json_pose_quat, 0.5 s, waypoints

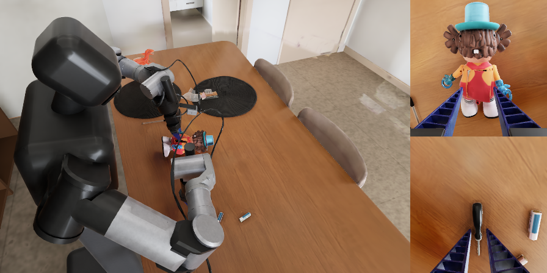R 286 -107 16, 6 6 -100, 71 -71 0, 28. L 327 218 113, 24 -10 -97, -32 -95 2, 56. Camera 147 -581 931, 24 65 -72, 93 -36 -1
{"right": {"position": [0.286, -0.107, 0.016], "rotation": [0.018, -0.923, -0.383, -0.039], "gripper": 0.028}, "left": {"position": [0.327, 0.218, 0.113], "rotation": [0.028, 0.979, -0.159, 0.126], "gripper": 0.056}}

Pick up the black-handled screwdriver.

{"right": {"rotation": [0.018, -0.923, -0.384, -0.038]}, "left": {"position": [0.327, 0.218, 0.123], "rotation": [0.027, 0.978, -0.160, 0.128], "gripper": 0.053}}
